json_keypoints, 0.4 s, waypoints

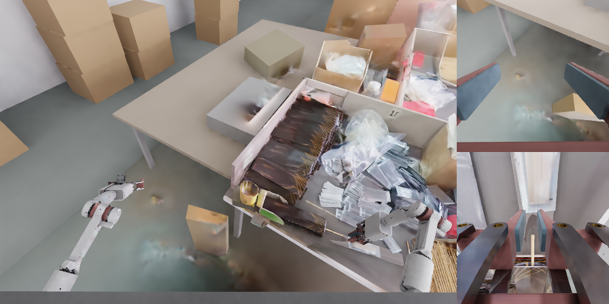R 450 -525 34, 8 17 -98, -91 40 -1, 15. L 648 411 159, 75 3 -66, 3 -100 0, 78. Base. Camera 115 -2 955, 66 0 -75, 0 -100 0
{"right": {"points": [440.6, -545.0, 151.9, 466.2, -531.6, 34.1, 434.3, -517.5, 33.9]}, "left": {"points": [557.3, 407.8, 237.8, 649.2, 362.1, 158.6, 645.9, 460.2, 159.1]}, "base": [0.0, 0.0, 0.000]}

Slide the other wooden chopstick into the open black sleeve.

{"right": {"points": [442.8, -536.1, 151.0, 461.4, -519.4, 33.2, 443.1, -511.4, 33.1]}, "left": {"points": [557.4, 407.6, 237.9, 649.3, 362.0, 158.7, 646.0, 460.1, 159.2]}}
